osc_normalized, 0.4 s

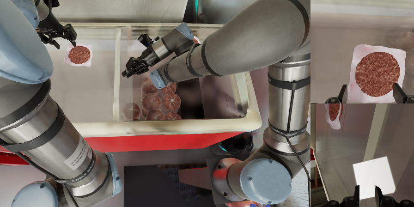R 470 78 4, -26 80 -54, 18 -51 -84, 26. L 591 322 61, -1 -17 -98, -1 -98 17, 70. Camera 56 41 722, 35 -10 -93, -10 -99 7

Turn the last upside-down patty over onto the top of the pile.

[0.000, 0.000, 0.000, 0.000, 0.000, 0.000, 0.42, -0.006, 0.015, -0.230, 0.000, 0.000, 0.000, -0.61]
